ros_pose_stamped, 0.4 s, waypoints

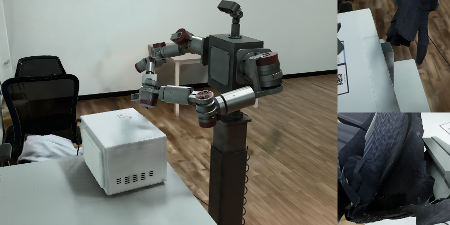R 358 -176 319, 31 85 -42, 94 -34 0, 36. L 403 -70 359, -18 -85 -49, -98 21 0, 81. Camera 941 1739 977, -32 -88 -34, -94 34 0
right_pose: {position: {x: 0.3575, y: -0.1763, z: 0.3195}, orientation: {x: -0.689, y: -0.484, z: -0.442, w: 0.310}}
right_gripper: {position: 0.0364}
left_pose: {position: {x: 0.4029, y: -0.0699, z: 0.3590}, orientation: {x: 0.543, y: -0.670, z: 0.317, w: 0.393}}
left_gripper: {position: 0.0814}

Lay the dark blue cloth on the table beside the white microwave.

right_pose: {position: {x: 0.3575, y: -0.1762, z: 0.3195}, orientation: {x: -0.689, y: -0.484, z: -0.442, w: 0.310}}
right_gripper: {position: 0.0000}
left_pose: {position: {x: 0.3968, y: -0.0857, z: 0.3565}, orientation: {x: 0.550, y: -0.693, z: 0.292, w: 0.363}}
left_gripper: {position: 0.0826}
